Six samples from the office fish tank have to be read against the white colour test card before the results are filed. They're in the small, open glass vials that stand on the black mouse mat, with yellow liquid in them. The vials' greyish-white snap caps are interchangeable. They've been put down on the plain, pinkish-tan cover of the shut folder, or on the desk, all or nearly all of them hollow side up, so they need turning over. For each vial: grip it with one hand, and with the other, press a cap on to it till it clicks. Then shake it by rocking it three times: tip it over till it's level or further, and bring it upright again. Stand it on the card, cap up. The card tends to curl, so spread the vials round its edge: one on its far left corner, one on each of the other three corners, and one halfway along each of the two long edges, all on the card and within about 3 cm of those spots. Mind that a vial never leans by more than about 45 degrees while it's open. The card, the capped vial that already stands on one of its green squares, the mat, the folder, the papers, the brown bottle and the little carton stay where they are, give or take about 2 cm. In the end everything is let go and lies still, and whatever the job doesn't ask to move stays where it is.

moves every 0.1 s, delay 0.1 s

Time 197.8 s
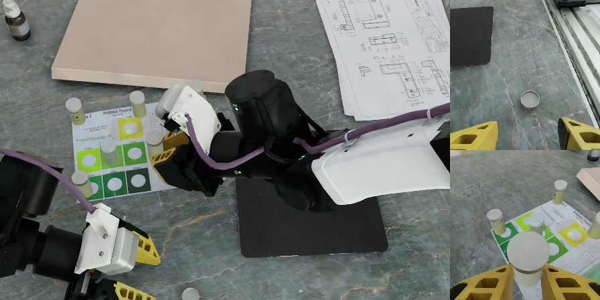C556 R482658351416546529534503594019 L486666310589546492491500400044

R491532502501498498490
R492525503
R494520504
R494517503
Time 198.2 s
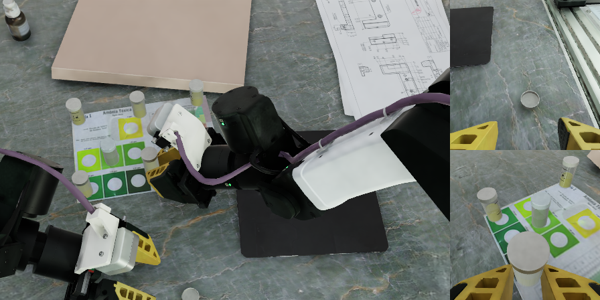C556 R481667351417549527532502595019 L486666310589546492491500400044

R495516502
R496513502
R497513501
R497514501
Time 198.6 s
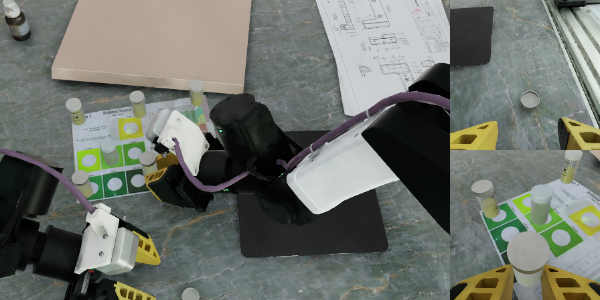C556 R480670351417548528532501595019 L486666310589546492491500400044

R497517501
R498517501
R499513500
R499509500
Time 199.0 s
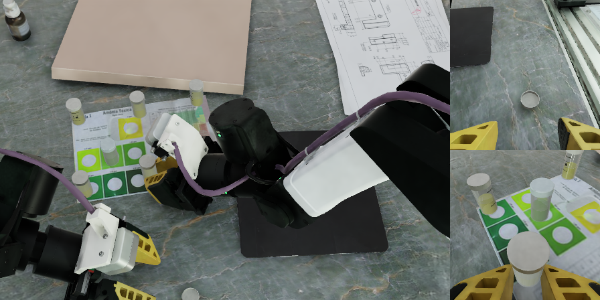C556 R479672351417548528532501595019 L486666310589546492491500400044

R499508500
R499509500
R499509500
R500509499
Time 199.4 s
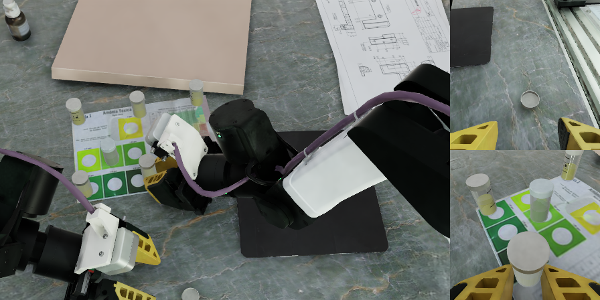C556 R479672352416547528532501595019 L486666310589546492491500400044

R500505499
hold
hold
hold
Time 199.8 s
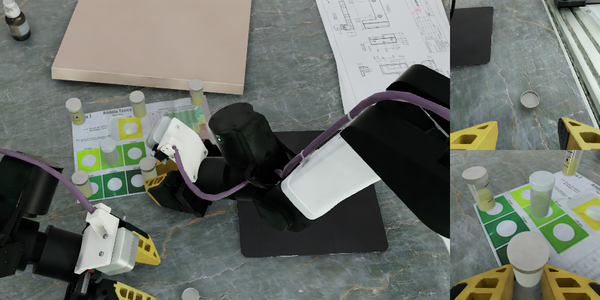C556 R479674352416547528532501595019 L486666310589546492491500400044

R500502499
R500502499
R500502499
hold
hold
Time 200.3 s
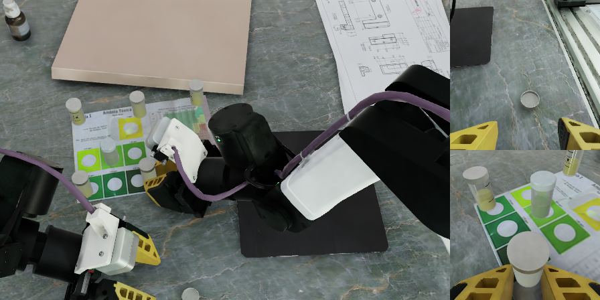C556 R479674352416547528532501595019 L486666310589546492491500400044

hold
R501501500500499500514
R500501500500499500508
R500500500500499500506
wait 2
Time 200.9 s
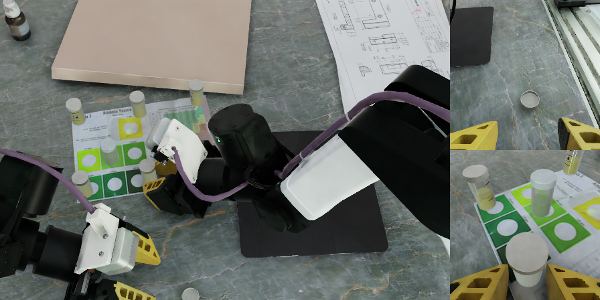C556 R479674352416547528532501595027 L486666310589546492491500400044

hold
hold
R500498500500499500514
R501496500500500500514
R501492500500500500508 L504499503501500499500
